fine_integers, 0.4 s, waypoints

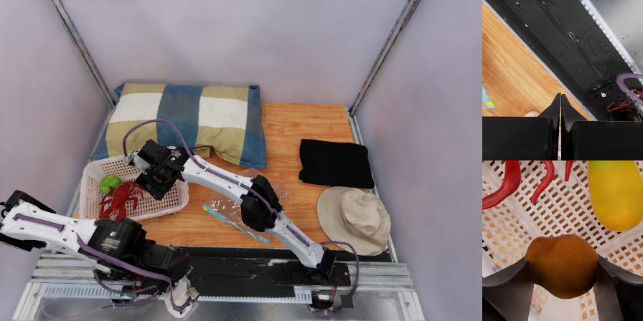R 239 229 111, 10 56 -82, 93 -35 -12, 55. L -25 106 200, -10 -38 -92, -72 66 -20, 0. Camera -149 -38 919, 54 -1 -84, 2 -100 2
23926,22933,11138,-22055,-14622,-5735,5547,-2538,10607,20046,11059,-26432,4634,0

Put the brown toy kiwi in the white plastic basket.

25088,24607,6942,-21424,-14786,-5813,1400,-2536,10616,20020,11068,-26444,4611,0
